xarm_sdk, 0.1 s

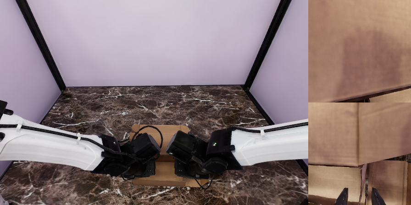R 188 -95 39, 37 17 -91, -7 -98 -21, 31. L 201 29 20, 38 -32 -87, -5 -95 32, 0. Camera -87 1 580, 76 0 -65, 0 -100 -1
right.set_servo_cartesian([188.1, -95.3, 39.1, -167.3, -20.7, -8.5])
right.set_gripper_position(292)
left.set_servo_cartesian([200.9, 29.2, 20.4, 159.8, -22.0, 4.7])
left.set_gripper_position(0)

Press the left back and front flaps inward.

right.set_servo_cartesian([189.0, -99.1, 31.8, -169.1, -21.0, -8.2])
right.set_gripper_position(208)
left.set_servo_cartesian([198.0, 33.0, 11.6, 161.0, -20.6, 3.6])
